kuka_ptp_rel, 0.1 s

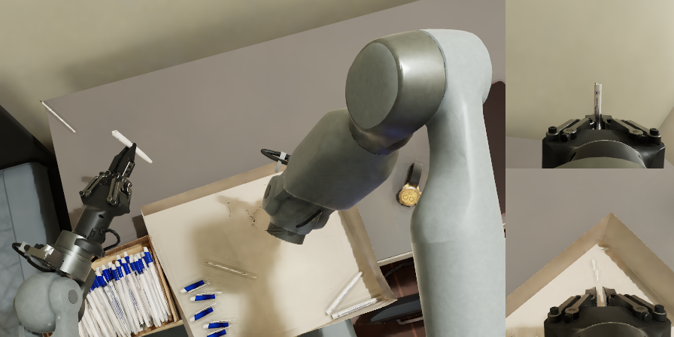R joints 40 79 -133 107 -153 32 15, 389 -211 41, 24 -19 -95, -63 -78 0, 12. L joints 67 -70 -22 -95 -40 12 28, 519 73 221, 76 -65 -5, -54 -67 50, 9. Camera 152 -24 1248, 25 -8 -96, -32 -95 0

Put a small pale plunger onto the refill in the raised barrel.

R: PTP_REL {A1 0.08, A2 -0.03, A3 0.01, A4 0.03, A5 0.03, A6 -0.03, A7 0.01}
R: GRIP(12.4)
L: GRIP(0.0)
